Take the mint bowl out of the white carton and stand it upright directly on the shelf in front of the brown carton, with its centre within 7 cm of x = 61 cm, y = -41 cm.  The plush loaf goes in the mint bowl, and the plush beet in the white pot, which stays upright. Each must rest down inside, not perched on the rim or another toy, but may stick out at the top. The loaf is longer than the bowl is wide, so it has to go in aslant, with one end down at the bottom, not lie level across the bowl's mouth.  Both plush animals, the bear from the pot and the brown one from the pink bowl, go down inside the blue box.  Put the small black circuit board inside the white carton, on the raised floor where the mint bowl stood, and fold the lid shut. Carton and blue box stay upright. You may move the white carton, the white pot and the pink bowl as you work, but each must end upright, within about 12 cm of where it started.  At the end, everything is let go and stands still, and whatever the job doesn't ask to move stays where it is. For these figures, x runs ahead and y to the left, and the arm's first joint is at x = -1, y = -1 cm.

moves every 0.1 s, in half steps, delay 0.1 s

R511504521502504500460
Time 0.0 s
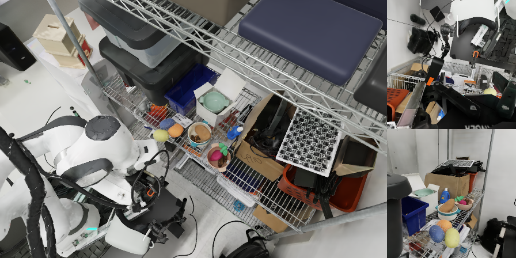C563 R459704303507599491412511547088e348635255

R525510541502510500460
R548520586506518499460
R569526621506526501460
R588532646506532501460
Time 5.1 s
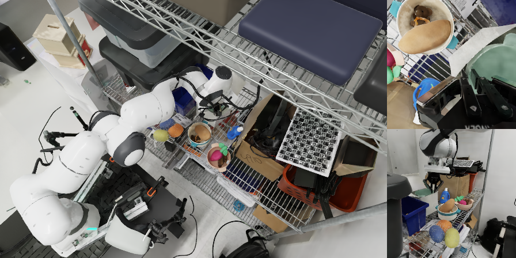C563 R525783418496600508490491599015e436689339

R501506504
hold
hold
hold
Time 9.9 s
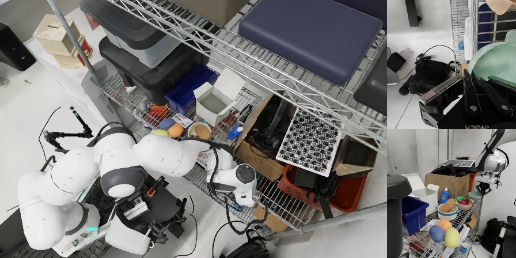C563 R548802319505600505566493575004e446672313

R521514515
R521510515
R518510511
R513508508
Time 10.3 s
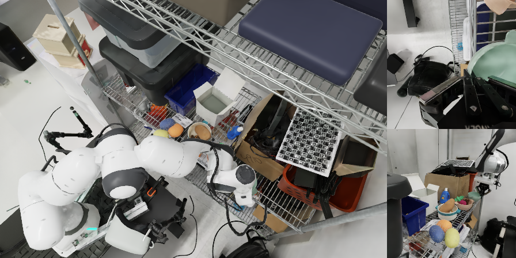C563 R549804320506600507566491574004e446673312

R509506503
R504504501
hold
hold
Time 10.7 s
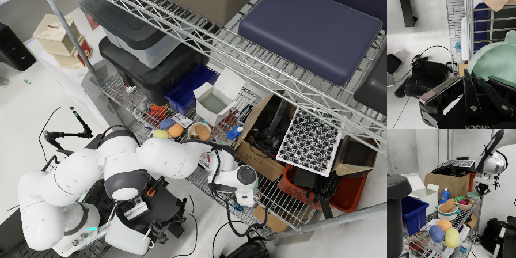C563 R550805321506600507566490574004e447675312

hold
hold
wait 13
R498498500500500500540
R498496500500500500540
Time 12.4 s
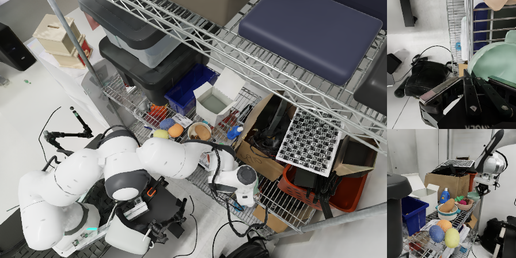C563 R550805321506600507566490574005e447675312

R498496500500500500540
R498496500500500500540
R492474499500500500540
R488452498498500500539
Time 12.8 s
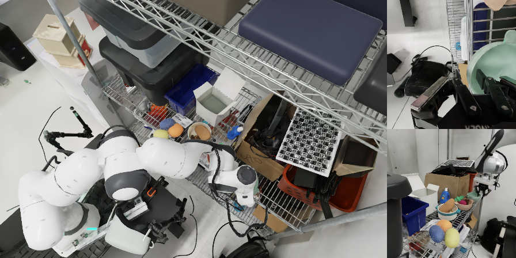C563 R550805321506600507566490574041e447674312

R482424513500502500529
R476402528500504498519
R445406563501510496510
R417416590503516495500
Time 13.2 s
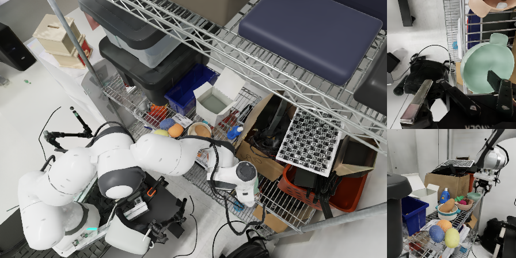C563 R550795324509599509566488574074e443668313

R398434611503522493500
R389448620505524491500
R389460620506526489500
R395468620506526489500
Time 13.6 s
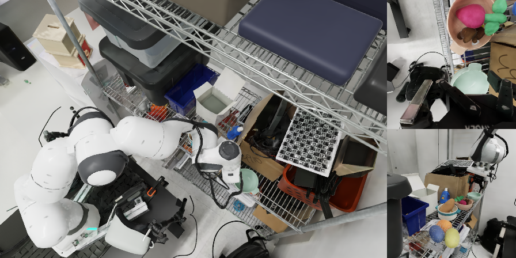C563 R538785342514598511571483568075e433656319

R401476617508528489500
R405482618508528489500
R411486617510528488500
R417488618510526488500
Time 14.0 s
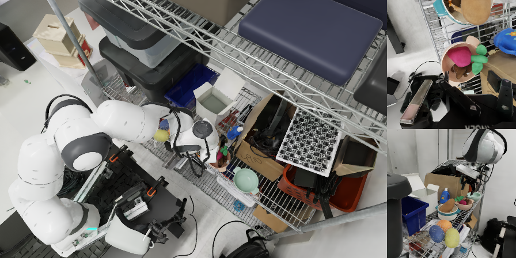C563 R522782363521597513577476559075e421650325

R428488606509524491500
R438488595509522491500
R455488574507520493500
R469488560507518495500
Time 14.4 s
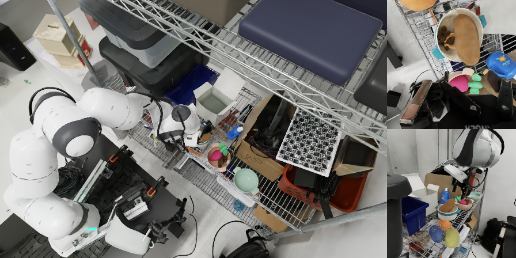C563 R509781381527595515581469551075e413648332

R484490539505514495500
R496490525503510495500
R504494512502508498500
R509496505502508498500
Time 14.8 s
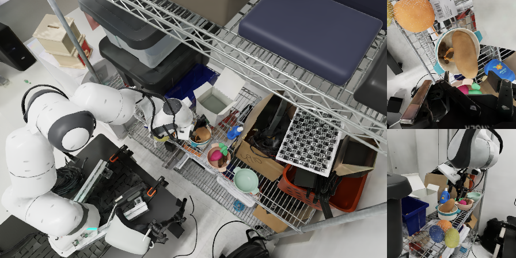C563 R505780388529594516582467547075e408648335

R510496502502506498500
R510496502502506498500
R509496505
R509496505
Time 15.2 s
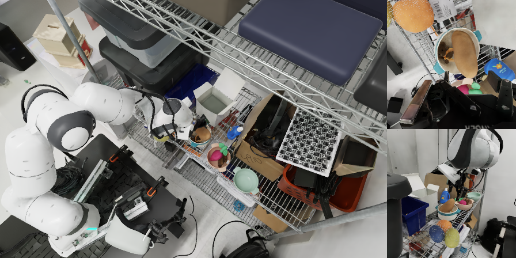C563 R505780387529594516582467546075e408648335

R507498505
R505498505
R505500505
R505502503
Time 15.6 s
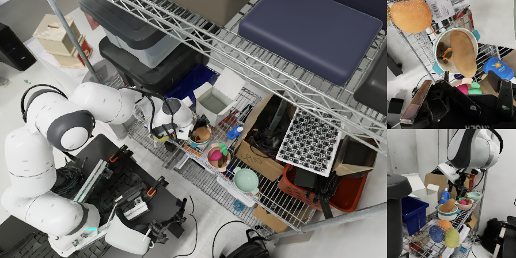C563 R505779388530594516583466544075e408648335

R505502503
R505502503
R505502503
R504502501
R504504501
R502504500
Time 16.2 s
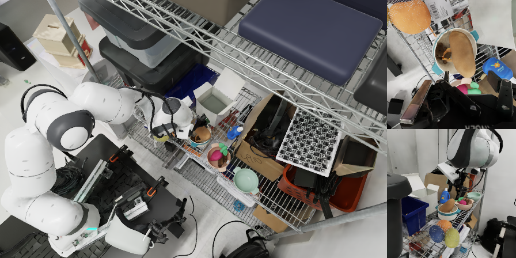C563 R506779388530594516583466544075e408648335

R502504500
hold
hold
hold
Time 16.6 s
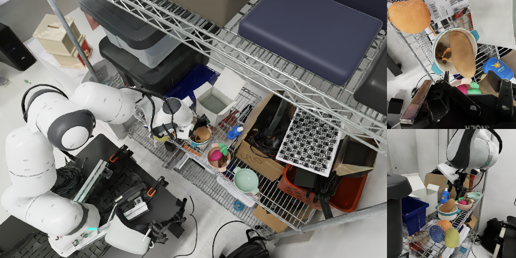C563 R506780388531594516583466544075e408649336

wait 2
R509520505
R518540509
R524562512500502500500
R531576515
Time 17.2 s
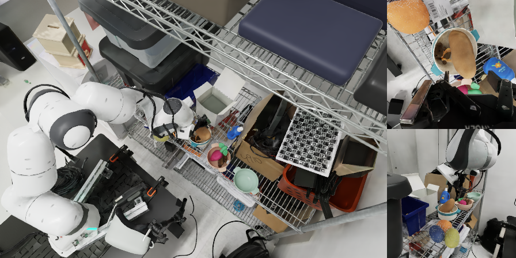C563 R507782388530594515584466543075e409651337

R531576517
R531568517
R529560518
R527554518
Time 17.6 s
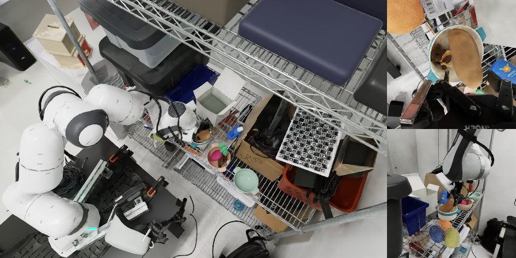C563 R510792389530594514584467542075e414658341

R518542513
R512534510
R507520509
R505508507
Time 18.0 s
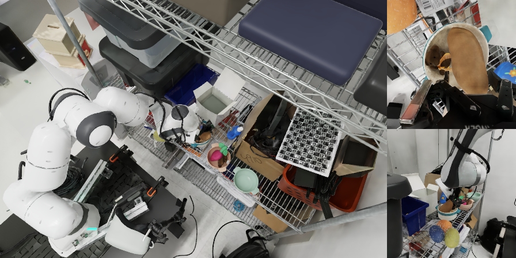C563 R512799390531594514584466542075e417664343

R503500508
R503498506
R501498506
R501500504
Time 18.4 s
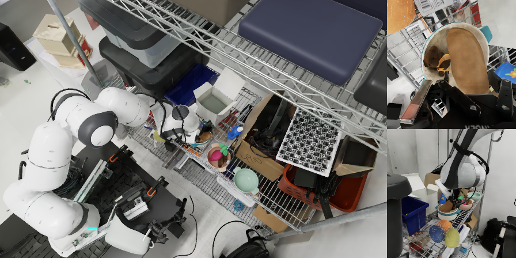C563 R513800391531594514584466542075e418665343

hold
hold
hold
hold
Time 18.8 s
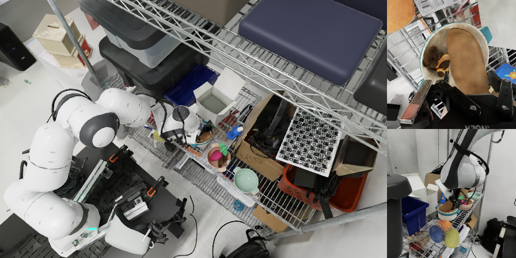C563 R513800391531594515584466543075e419665343

R496498501
R496498501
hold
hold
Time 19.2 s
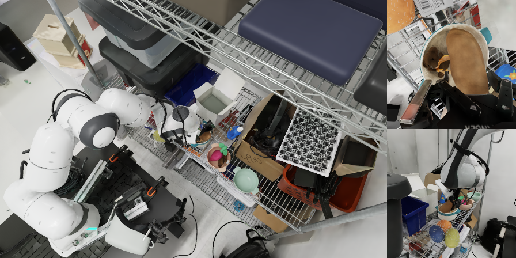C563 R513800391531594515584466543075e419665343

R498496498500502500460
R498496498500502500460
R498496498500502500460
R498496498500500500460
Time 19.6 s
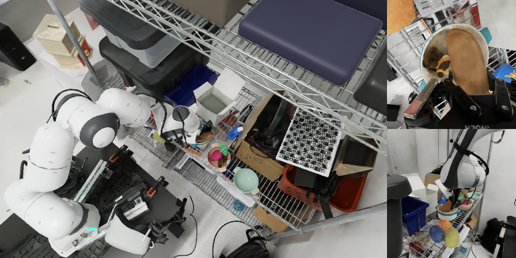C563 R513800392531594516584466543057e419665343

R491474493500500500460
R484452490500500502460
R482422487498500502460
R479400485
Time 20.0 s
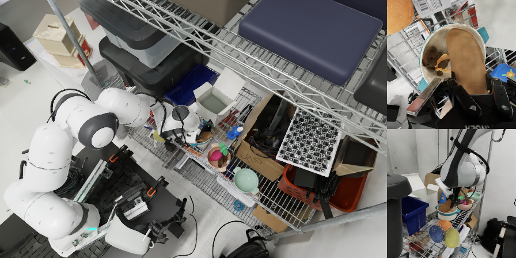C563 R513798392531594516584465542052e418664342

R483378470
R489366453495500505490
R516396410489502506490
R541430374485502506490
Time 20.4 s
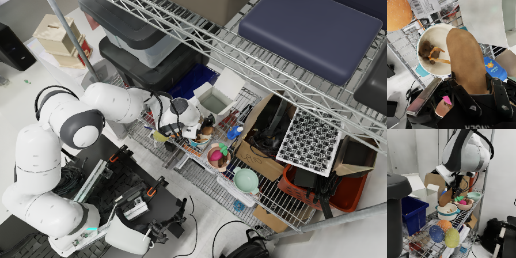C563 R515780390533593516582463543052e412654338

R559464347481504507490
R570484337481502505490
R578498340478500503490
R583502347480498503490
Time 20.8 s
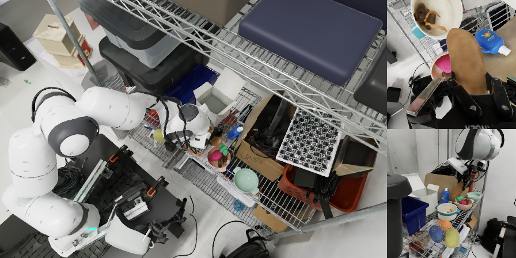C563 R526772368533594509584466543052e413649331

R594510360480496503490
R605518368480496503490
R618528374478496503490
R625538379478498503490
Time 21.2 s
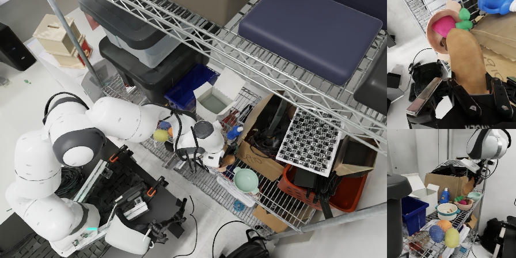C563 R538772346533594503584469544052e421650326

R619542392478498503490
R613544406480496503490
R596540426482496503490
R580534441484496504490
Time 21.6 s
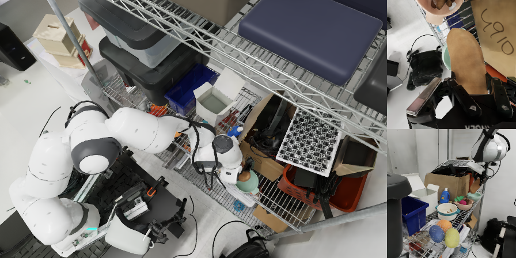C563 R554775328533594495584472546052e430658324

R559526462486496504490
R543520477490496504490
R527514490492496503490
R516512496493496505490
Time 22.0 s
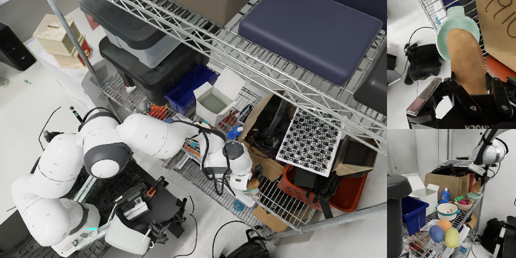C563 R562778322534594492584474547052e436664323

R510510498493496505490
R508510497495496505490
R507510495495496505490
R507510493495496505490
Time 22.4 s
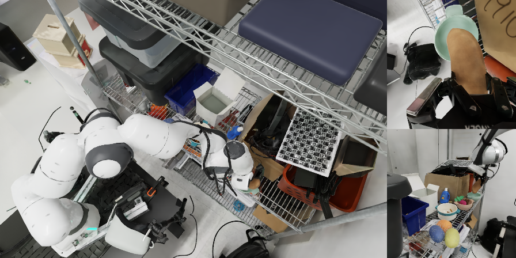C563 R563778322534594492584474547052e437665323

R507510495495498505490
R506508497
R504504501
hold
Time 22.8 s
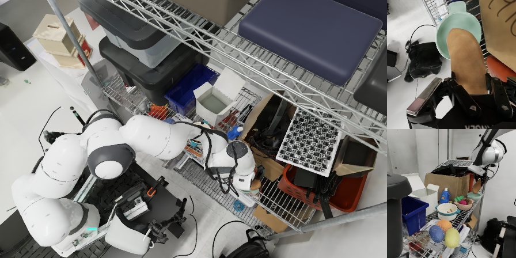C563 R563779321532594490584477550052e438666323

hold
hold
hold
hold
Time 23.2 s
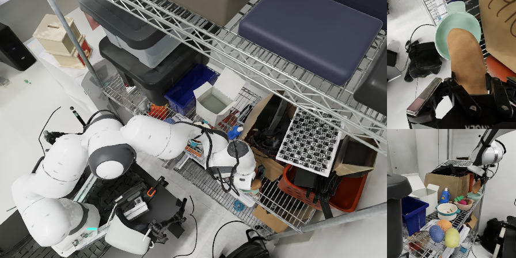C563 R564780322532594490584477549051e438667323

hold
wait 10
R505520505
R514540510
R518558511
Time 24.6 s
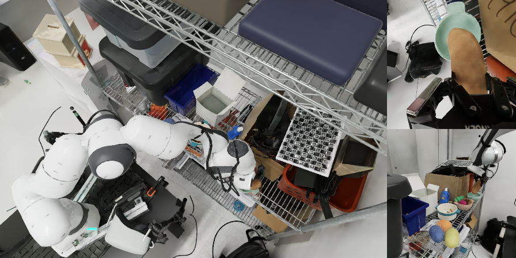C563 R563780322531594490584477549051e438667323

R524570510
R527572506
R529568504
R522556501501500494490
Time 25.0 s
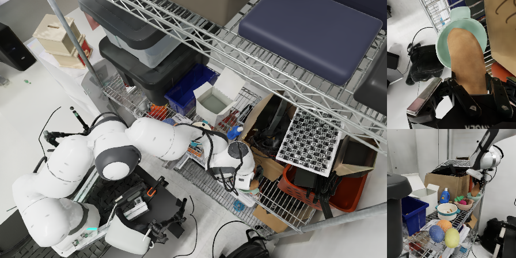C563 R563787323529595490585479549051e440671324

R516544500501500492490
R516528500501500492490
R516518501501500492490
R519510503503500491490
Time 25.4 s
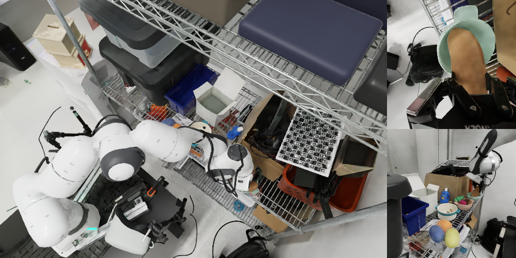C563 R563794323529595489585480549051e442675324

R519508503503500491490
R516508501503500493490
R516508501503500493490
R514508500
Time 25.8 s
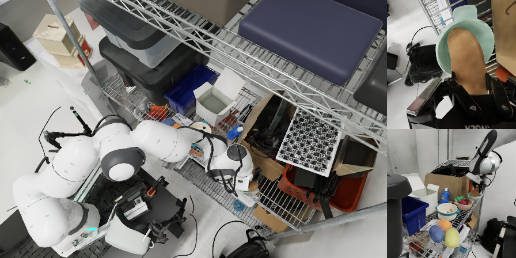C563 R563794323530595489584479549051e442676324

R510508500
R508506501
R505502503
R504498501
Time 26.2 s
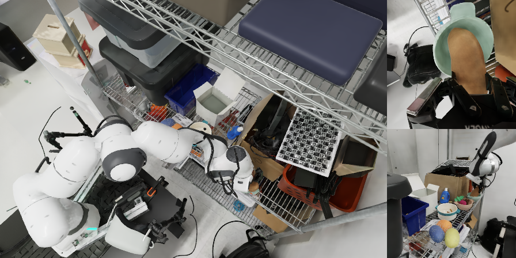C563 R565795323532594490584477548051e443677324

hold
hold
hold
hold
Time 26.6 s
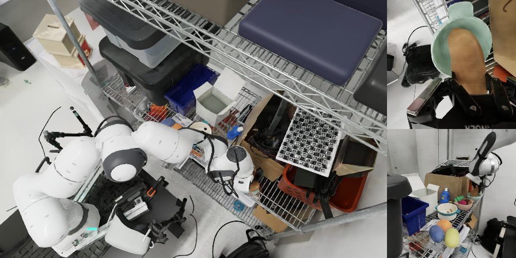C563 R565795323532594490584476549051e443677324

R496500501
R496500501
R496500501
R496500501
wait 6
R496500499500502500522
R496500499500502500522
R496498499500502500522
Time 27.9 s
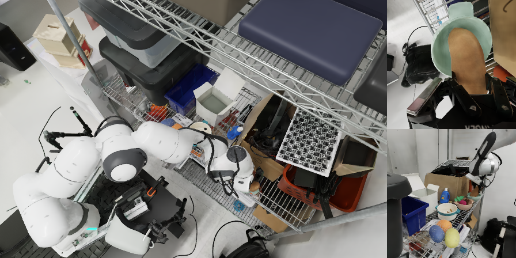C563 R565795323532594490584476549050e443677324

R496498501500502500514
R486476502500500500505
R474452504
R462424514498500502500
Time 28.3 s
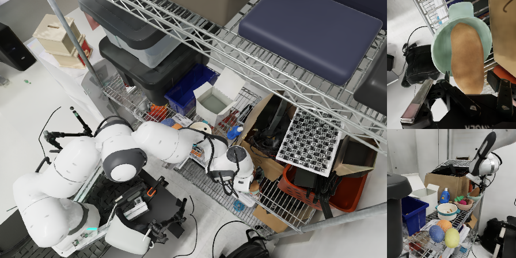C563 R565795324532594490584476549073e442676324

R453404522
R421402551497492509500
R392412575498486514500
R369424595497482519500
